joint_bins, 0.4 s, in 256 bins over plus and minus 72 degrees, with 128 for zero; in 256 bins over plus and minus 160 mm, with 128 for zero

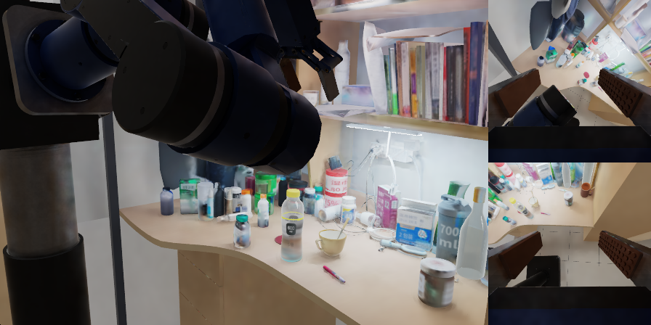R joints 73 -45 -153 -68 -120 -128, 293 -464 573, 54 4 -84, -2 -100 -6, 75. L joints -116 -80 -152 116 -152 155, 288 491 570, 74 -7 -67, 34 -82 46, 75. Torso joints 209. Base. Camera -218 -945 616, 59 77 -22, 79 -61 0

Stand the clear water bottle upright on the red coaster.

128 128 128 128 128 128 255 128 128 128 128 128 128 255 128 142 121 129
